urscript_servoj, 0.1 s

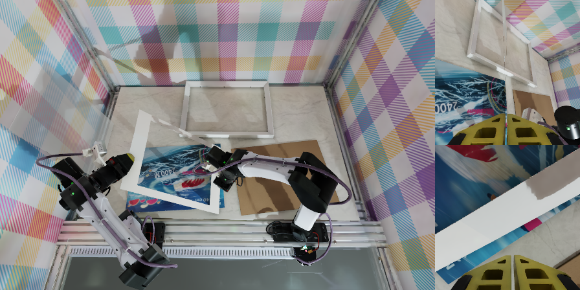R joints 57 98 61 -40 -1 -1, 188 -19 51, 12 20 -97, 85 -53 -1, 0. L joints 46 37 52 -73 63 3, 185 281 277, 80 -45 -39, -3 -69 73, 1. Camera -167 -23 960, 50 3 -86, 0 -100 -3
servoj([0.9942, 1.7039, 1.0621, -0.6939, -0.0092, -0.0172]) # right
rq_move(255) # right
servoj([0.8057, 0.6513, 0.9156, -1.2784, 1.1029, 0.0585]) # left
rq_move(253) # left

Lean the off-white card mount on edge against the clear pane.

servoj([0.9748, 1.6395, 1.0747, -0.8023, -0.0145, -0.0427]) # right
servoj([0.7452, 0.6613, 0.9701, -1.2435, 1.0598, -0.0317]) # left
rq_move(255) # left
